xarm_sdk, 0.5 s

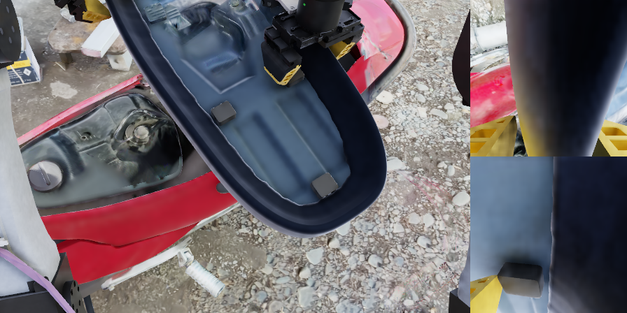R 381 -57 749, 12 2 -99, 55 -83 5, 78. L 493 247 782, 45 -49 -75, 15 -78 60, 45. Camera -118 36 1125, 64 1 -76, 4 -100 1
right.set_servo_cartesian([381.2, -57.1, 749.3, 176.9, -6.5, 33.7])
right.set_gripper_position(710)
left.set_servo_cartesian([493.0, 247.4, 781.7, 141.1, -16.1, 23.2])
left.set_gripper_position(414)

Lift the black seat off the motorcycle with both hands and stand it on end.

right.set_servo_cartesian([384.8, -55.8, 746.4, 176.8, -7.0, 34.1])
right.set_gripper_position(576)
left.set_servo_cartesian([494.2, 246.2, 778.9, 140.3, -16.0, 22.5])
left.set_gripper_position(11)
